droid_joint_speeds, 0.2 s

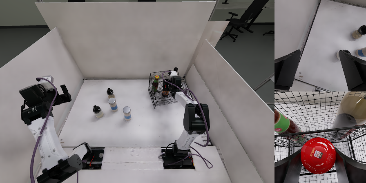R joints -1 99 68 5 -5 -3, 499 -297 160, 88 7 -48, 8 -100 0, 65. L joints 33 59 80 -49 15 8, 258 426 338, 86 24 -46, 27 -96 0, 92. Camera -126 -36 850, 63 0 -77, -1 -100 -1

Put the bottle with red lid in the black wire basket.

[0.00, 0.00, 0.01, -0.01, 0.00, 0.00, 0.13, 0.00, 0.00, 0.00, 0.00, 0.00, 0.00, 0.00]
